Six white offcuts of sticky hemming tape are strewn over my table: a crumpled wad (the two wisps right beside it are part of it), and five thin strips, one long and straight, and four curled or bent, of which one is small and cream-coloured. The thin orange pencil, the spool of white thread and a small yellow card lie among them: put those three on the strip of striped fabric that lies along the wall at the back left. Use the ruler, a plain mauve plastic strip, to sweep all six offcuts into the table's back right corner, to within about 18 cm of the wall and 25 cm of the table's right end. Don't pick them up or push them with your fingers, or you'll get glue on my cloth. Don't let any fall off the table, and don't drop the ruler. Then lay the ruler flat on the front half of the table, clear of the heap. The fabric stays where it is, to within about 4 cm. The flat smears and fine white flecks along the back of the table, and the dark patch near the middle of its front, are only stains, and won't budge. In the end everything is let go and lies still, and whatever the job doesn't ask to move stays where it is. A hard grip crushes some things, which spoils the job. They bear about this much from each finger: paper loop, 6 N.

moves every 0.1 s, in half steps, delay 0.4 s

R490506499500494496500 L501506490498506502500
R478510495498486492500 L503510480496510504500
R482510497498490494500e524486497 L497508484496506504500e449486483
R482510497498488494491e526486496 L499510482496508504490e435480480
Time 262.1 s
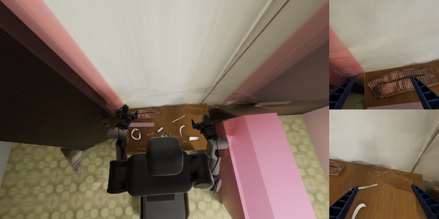C571 R566772328475557578596501530101e575759215 L429775346505559581600502492101e422769237

R478516493495484490491 L503512476496514506490
R474516494495484490495 L502516472494514504494
R474512496497484490500 L501514476494514504500e453478479
R474512496497484490494 L501512476496514506493e447474479
R474512496497484490494e529486508 L502514472494514506493
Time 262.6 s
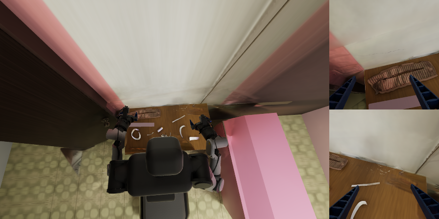C571 R561775327470560574592496540094e578757215 L430777341511562578598505483092e414766233

R474512496497482490500e533482508 L504516472494514506500
R474514494497482490500 L500514472494514506500
R474514494497484490493 L500514472494514506492e457470481
R472514496497484490493 L500514474496514506492e453466481
R472512496497482490500e527486520 L502516472494514506500
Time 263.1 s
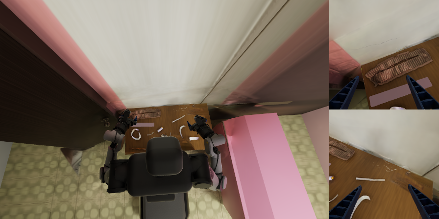C571 R555778326466565568584489553088e583755218 L431781335518566573595508470086e404761228

R472512496497482490500e531484522 L504516470494514504500
R474514496497484488494 L504514472494514504493
R474514496497484488494 L500514472494514506493e469472488
R472512496497482490500 L500514474494514506500e467470490
R472510496497482490500e528484530 L502516472494516506500
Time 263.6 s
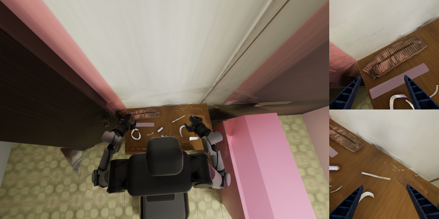C571 R548782324462570561574484565082e588753222 L432784328523570568590511458078e396755224

R474512496497484490493e532480532 L504516472494516504493
R474514496497482490493 L502516472494514504493
R474514496497482490500 L500516472494512506500
R474512498497482490500 L500514474494512506500
R474512498497484490494e521484543 L502514472494514506493
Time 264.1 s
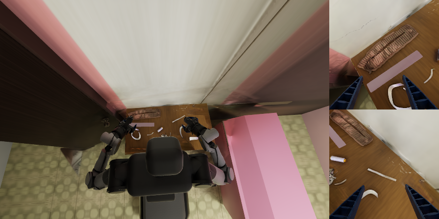C571 R542785323461575553562479575074e593750228 L433787321529574561583513445069e390750221

R474512498497484490494e523480545 L502516470494516506493
R474512496497482488500 L504516470494516504500
R474512496497482488500 L504514472494514504500
R474512498497482490493 L502516472494514504492
R474512498497484490493e513480547 L502516472494514504492e484478497
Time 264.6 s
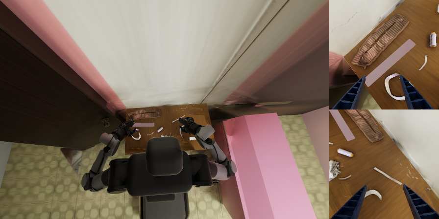C571 R535789322460580545549477584066e597748237 L433791315532578554574515435059e387746219

R474512498497484490500e515474551 L502516472494514506500e484478499
R476512497499482490500 L502516472494514506500
R474512496497482490494 L504516470494514504493
R474512496497482488494e499486550 L502516470492514504493
R472510498497482490500e499480554 L502514470492514506500
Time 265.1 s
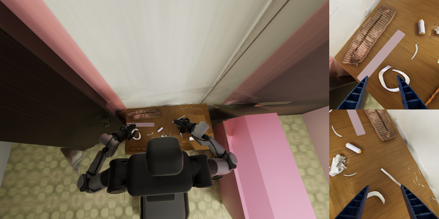C571 R529792320461584537534476591060e598745248 L434794308534582546564515425052e384741218

R476512497499482490500 L502516472494514506500
R474512498497484490493 L504514472494516506493
R472512496497484490493e489486553 L504514470494516504493
R470510498497482490500e491476557 L502514472494514504500
R476512497497482490500 L502514472494514504500
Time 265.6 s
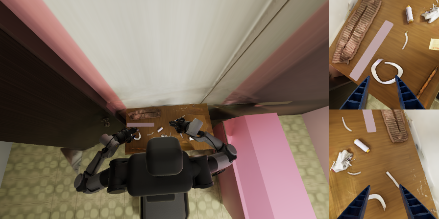C571 R522796319464589529517475595055e598742260 L435798301535586537553514417045e381738218

R476512497497482490494 L502516470494514506492
R472512496497484490494 L502516470494514506492
R472512496497484490500e479476553 L504516470494516506500e489484511
R472512496497482490500e483468555 L504514470492514506500e487482513
R478510501499482488493 L504512474494514504500
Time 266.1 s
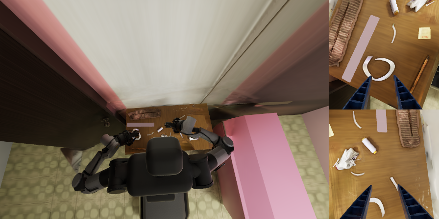C571 R515799318469593521499478597045e593739272 L435802294536589528540512409034e379735219

R474510498499482490493 L504512474494516504500
R472512496497484490500e471482544 L502514472494516506500
R474512496497484490500e469472548 L502514472494514506500
R474510500499482490500 L502514472494514506500
R472512498497482490500 L502514472494516504500e491486515
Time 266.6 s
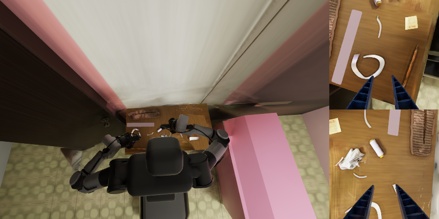C571 R509802317474595515484480597037e587737282 L436805287535592519528509405032e378732221

R472512496497484490500 L502512474496516504500e489482517
R474512496497484490500e460472542 L502514474496514506500
R474512494497482490500e461462544 L504512474494514506500
R478510503499482490500 L504512474494514504500
R476510499498484492500 L505510480496514504500
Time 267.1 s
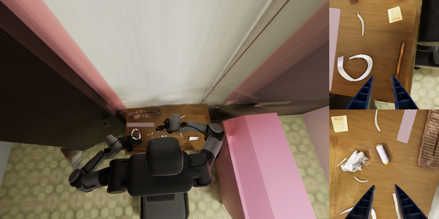C571 R503806316481598510469485594037e578734291 L436809280532594510515506401032e377731223

R478510497498488492500 L503510480496512504500e493488518
R482508497498490492500e464468528 L503508484496510502500e491484521
R484506495498490494500e468460530 L501506488498508502500
R488504505502490494500 L502504492
R486506501500490494500 L502502494498504502500
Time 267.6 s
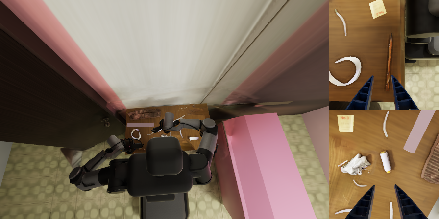C571 R497809314488599504455491589037e568730298 L437812274528596503503502400032e376730226

R486506497500492494500 L502502492e495492514
R488504499500492496500e473472518 L502502494500504502500e493488514
R490504499498492496500e475466518 L500504494
R494502504502494496500 L502502496500502500500
R492504500500494496500 L502502496498502500500
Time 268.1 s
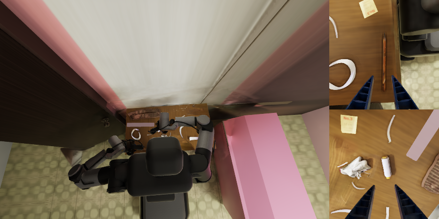C571 R494811314493600503448494585037e561726302 L438813272527596500499500400032e375729228

R490504499500494496500 L502502496
R494502500e483480509
R494502498500496498500e483476509 Le495488512
R494502502500494496500 Le495488514
R490504501500494496500
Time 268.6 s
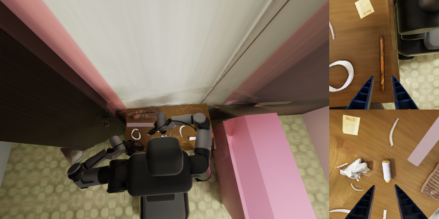C571 R491812313496600501443496582037e556722305 L438813271526597499497500400032e374728230

R492504498500494496500
R492504498498494496500
R492504498498494496500e476484505
R494504498e480480505
hold
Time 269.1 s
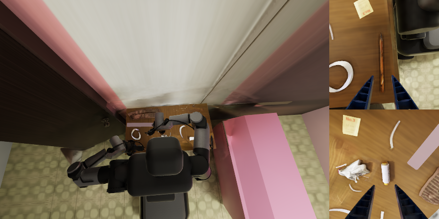C571 R489813313498600501440498580037e551720306 L438813271526597499497500400032e374727231

hold
hold
hold
R500510500 L500512500
R500522502 L500524500
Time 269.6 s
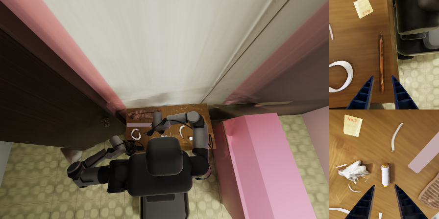C571 R489813313500600500437500578037e548718307 L438813271526597499497500400032e374727231

R502526502 L502528500
R504526500 L502526500
R504524500 L502524502
R502524498 L502522502
R502520498 L502518502
R502518498 L502516502
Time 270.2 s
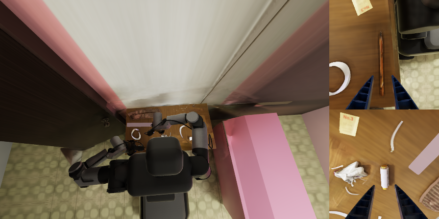C571 R489818314500600500438500578037e547720306 L437819271526597499497500400032e375730231

R502518500 L502516502
R502516498 L502516502
R502514498 L500514502
R502512500 L500510502
R502512500 L502510502
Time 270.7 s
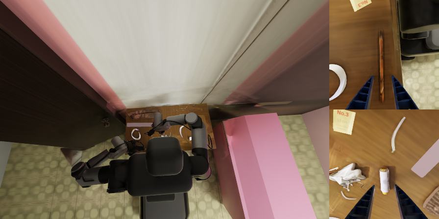C571 R489822314500600500438500578037e546723305 L438824271526597499497500400032e377733231

R502510498 L502508500
R502510498 L502506500
R502510498 L500508500
R502512498 L502510500
R502512498 L502510500
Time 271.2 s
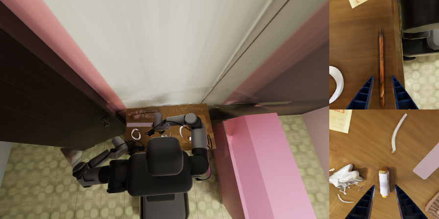C571 R489825314500600500438500578037e546724305 L438826271526597499497500400032e377734230

R502512498 L502510502
R502510498 L500510502
R500510498 L500510502
R500512500 L502510500
R502510498 L502508500
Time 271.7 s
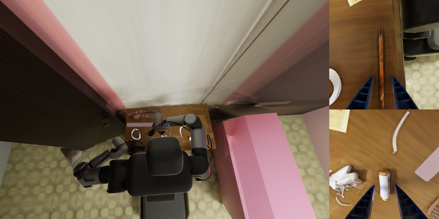C571 R489827314500600500438500578037e545725304 L438828271526597499497499400032e378735230

R502506498 L502504502
R502504498
hold
hold
hold
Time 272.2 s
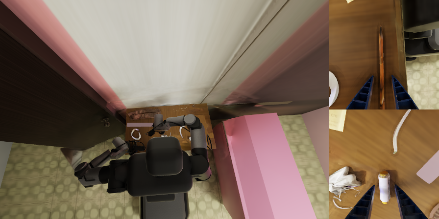C571 R489828314500600500438500578037e545726304 L438830271526597499497500400031e379736230

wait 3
L500504500
L500504498
L500504498
L500504500
L500504500
L500504500
L500504498
L500504498
L500504500
L500504500
L500504498
L500504498
L500504500
L500504500
L500504500
L500502498
L500498498
R500500500500502500471 L500498500500502500469
R500500500500502500471 L500500500500502500469
R500500500500500500483 L500500500500500500483
R500500500500500500489
R500500500500500500489
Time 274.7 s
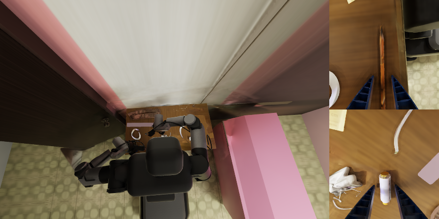C571 R489829314500600500438500578025e545726304 L438830272526597499497500400017e379737230

R500500500500500500489
R500488500 L500488500
R500476500 L500476500
R498472502 L500472500
R496472504 L500472498
R498470502 L500472498
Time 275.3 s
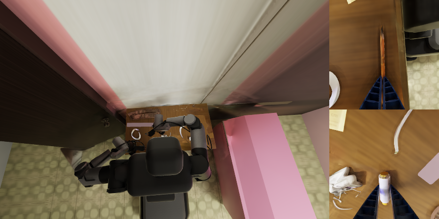C571 R490828314500600500438500578019e545726304 L438829272526597499497500400002e378736231

R498468502 L498470500
R498468502 L498470500
R498468504 L500470500
R498476504 L500478500
R498476502 L500478500
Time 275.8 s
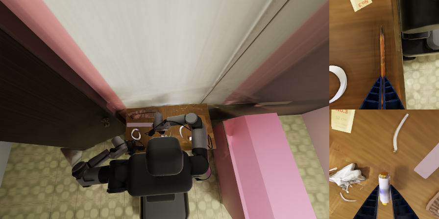C571 R490822314500600500438500578019e547723305 L438822272526597499497500400002e376732231

R498472500 L498472500
R496470502 L500472502
R498482502 L498484502
R498492502 L500494502
hold
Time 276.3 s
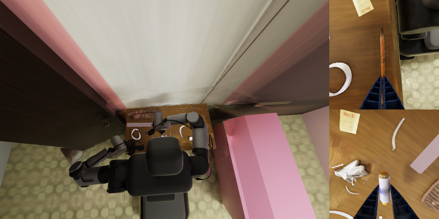C571 R490816314500600500438500578019e548719306 L438815271526596499497500400002e375729232

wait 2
R497498514502500502490 L500498504
R493500524504500504490 L501500510
R492500531506500504490 L499500512
R493500524506500502490 L499500510
R493500524506500502490 L498500508
